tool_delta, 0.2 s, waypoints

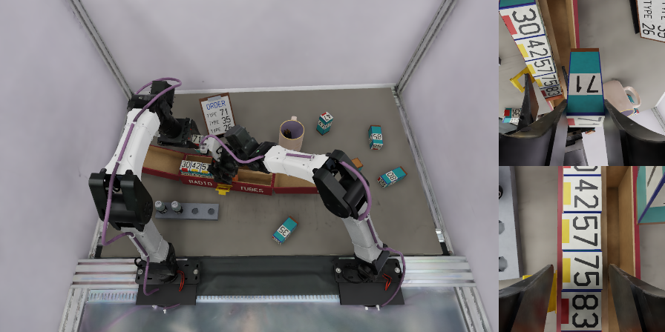R -149 878 474, -79 60 13, 16 0 99, 62. L -211 773 529, 14 96 24, 16 -26 95, 36. Camera 965, -4 87 49, 100 5 0

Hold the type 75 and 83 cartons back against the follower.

R502502501499501501497 L500500500500500500488
